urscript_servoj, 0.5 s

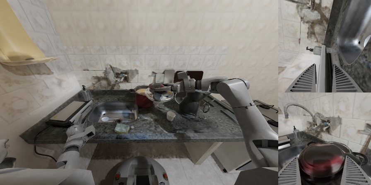R joints -55 -40 11 -119 31 -60 51, 463 -147 267, 59 73 -34, 77 -64 -4, 117. L joints 123 45 2 -140 32 52 29, 292 438 101, 91 39 -10, -1 -21 -98, 44. Base. Camera -112 27 548, 87 0 -50, 0 -100 0
servoj([-0.9550, -0.7003, 0.1841, -2.0805, 0.5439, -1.0389, 0.8891]) # right
rq_move(6) # right
servoj([2.1463, 0.7817, 0.0277, -2.4402, 0.5525, 0.9007, 0.5023]) # left
rq_move(162) # left
set_base([0.000, 0.000, 0.0000])

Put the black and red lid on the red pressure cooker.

servoj([-0.5377, -0.6178, -0.1954, -1.7515, 0.4450, -1.0475, 0.8455]) # right
rq_move(93) # right
servoj([2.1463, 0.7816, 0.0300, -2.4387, 0.5525, 0.9007, 0.5060]) # left
rq_move(159) # left
